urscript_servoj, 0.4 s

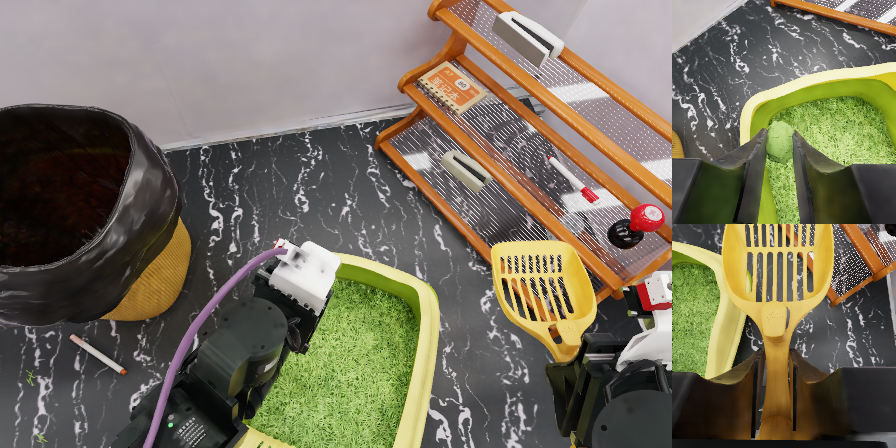R joints 48 53 77 -82 38 45, 173 -244 298, 75 -12 -65, -16 -99 0, 23. L joints -46 87 61 0 -11 5, 335 5 202, 75 -51 -43, -61 -78 -14, 24. Camera 150 -7 743, 44 -7 -89, -17 -98 -1
servoj([0.8312, 0.9203, 1.3421, -1.4271, 0.6662, 0.7837]) # right
rq_move(185) # right
servoj([-0.8042, 1.5219, 1.0680, -0.0026, -0.1933, 0.0791]) # left
rq_move(183) # left

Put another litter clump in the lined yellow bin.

rq_move(255) # right
servoj([-0.5367, 1.4297, 1.5175, -0.6714, 0.0225, 0.0753]) # left
rq_move(255) # left
